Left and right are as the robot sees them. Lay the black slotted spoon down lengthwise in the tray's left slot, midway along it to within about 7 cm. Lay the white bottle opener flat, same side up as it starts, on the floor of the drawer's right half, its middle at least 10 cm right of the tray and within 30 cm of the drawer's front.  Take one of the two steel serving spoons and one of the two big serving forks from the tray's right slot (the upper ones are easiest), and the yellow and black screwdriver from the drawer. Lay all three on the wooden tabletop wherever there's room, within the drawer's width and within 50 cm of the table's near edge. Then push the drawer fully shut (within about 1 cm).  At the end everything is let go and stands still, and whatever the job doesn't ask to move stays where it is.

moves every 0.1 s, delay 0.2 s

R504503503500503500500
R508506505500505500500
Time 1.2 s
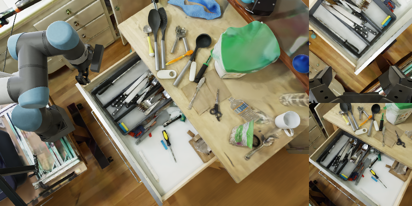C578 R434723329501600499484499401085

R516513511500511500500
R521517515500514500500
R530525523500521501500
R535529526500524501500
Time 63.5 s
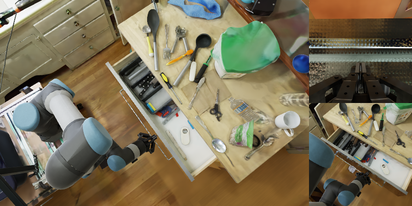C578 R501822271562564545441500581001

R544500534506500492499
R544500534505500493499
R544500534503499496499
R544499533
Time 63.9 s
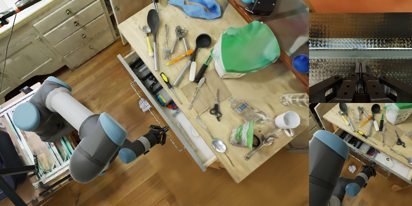C578 R517822283568553550441500581001

R540499530
R535500527
R525500520
R517501514
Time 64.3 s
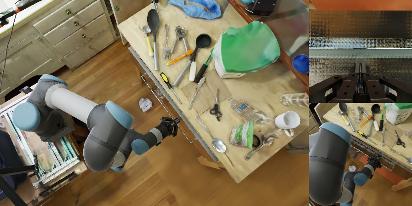C578 R533822294569551551441500580001

R510501509
R509501508
R505501505
R503501503
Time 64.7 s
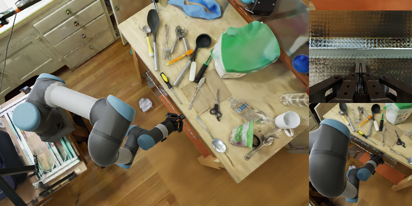C578 R539822299570550551441500580001

hold
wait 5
R494501496
R489500492
R477498483500500500514
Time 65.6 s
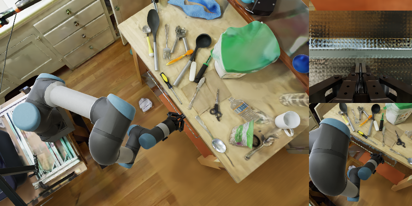C578 R540822300569550551440500580001

R470495477
R466489473499501501519
R468484474498501502508
R475480478497500503523
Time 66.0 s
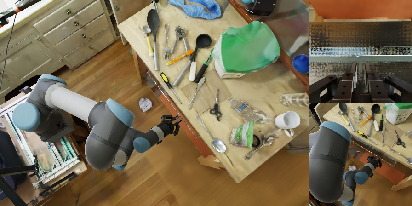C578 R531822294569551551440499580013

R479480482497500503518
R485479486497500503535
R486479487497500503523
R488479488497500502535
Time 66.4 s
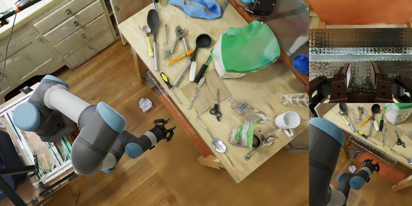C578 R522817287567556550441499580035

R488480489497500502524
R490482490497501502530
R492484491497500503519
R495489493498500501512
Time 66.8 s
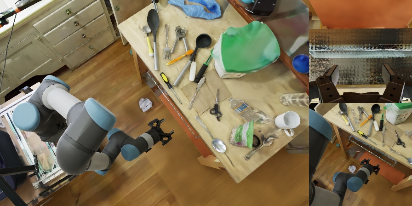C578 R517811284564560548441499580069

R498494496
R500497498
R500498498
R500498498
